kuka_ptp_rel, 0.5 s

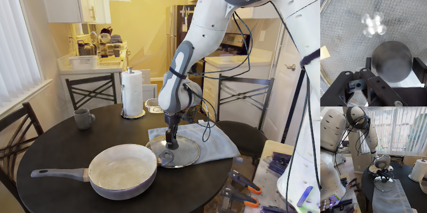R joints -2 33 -6 -131 11 163 -34, 507 -77 51, 0 1 -100, -30 95 1, 65. Camera 109 572 568, 54 -75 -39, -82 -58 -2

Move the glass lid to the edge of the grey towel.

PTP_REL {A1 -0.87, A2 -0.06, A3 -0.10, A4 0.74, A5 -0.27, A6 -0.84, A7 -1.07}
GRIP(14.6)
